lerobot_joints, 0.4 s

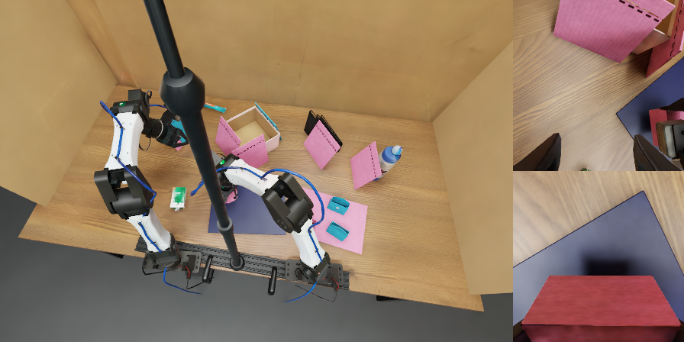R joints 53 120 90 -52 -2 -10, 267 97 59, 7 15 -99, 89 -46 -1, 70. L joints 14 105 100 -75 34 40, 389 251 219, 27 -50 -82, -52 -79 31, 47. Camera -126 -47 1003, 46 2 -89, 8 -100 1
{"right_j1.pos": 52.5, "right_j2.pos": 119.6, "right_j3.pos": 90.4, "right_j4.pos": -51.9, "right_j5.pos": -2.1, "right_j6.pos": -10.5, "right_grip.pos": 73, "left_j1.pos": 14.5, "left_j2.pos": 105.1, "left_j3.pos": 100.2, "left_j4.pos": -75.0, "left_j5.pos": 33.8, "left_j6.pos": 39.8, "left_grip.pos": 49}

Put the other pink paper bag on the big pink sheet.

{"right_j1.pos": 52.5, "right_j2.pos": 117.3, "right_j3.pos": 91.7, "right_j4.pos": -53.0, "right_j5.pos": -2.3, "right_j6.pos": -10.5, "right_grip.pos": 62, "left_j1.pos": 14.5, "left_j2.pos": 105.1, "left_j3.pos": 100.2, "left_j4.pos": -75.0, "left_j5.pos": 33.8, "left_j6.pos": 39.8, "left_grip.pos": 48}
